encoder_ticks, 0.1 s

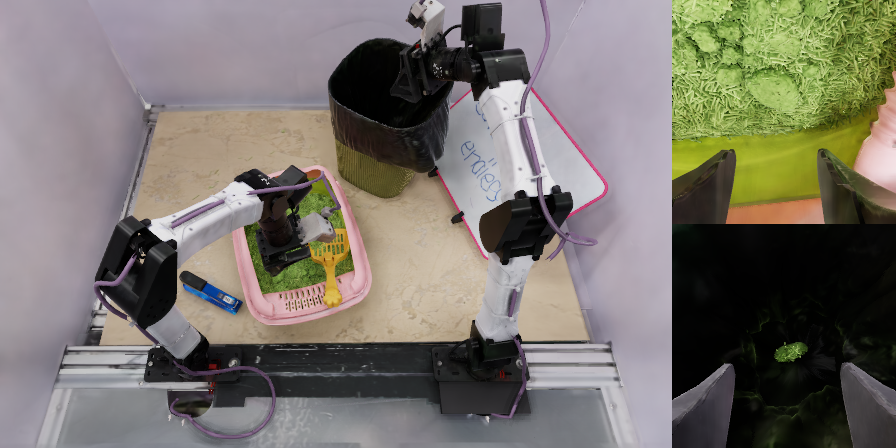R joints 9 118 136 -52 -34 -21, 508 -141 338, 59 65 -48, 74 -67 0, 59. L joints -39 94 70 -63 8 34, 207 138 97, -8 -13 -99, -95 -30 11, 51. Camera -163 1 946, 48 0 -88, 0 -100 0
2149,3395,3599,1452,1666,1805,59,1609,3118,2839,1327,2137,2434,51

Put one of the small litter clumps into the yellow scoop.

2148,3371,3590,1431,1669,1805,59,1609,3118,2839,1327,2137,2434,50
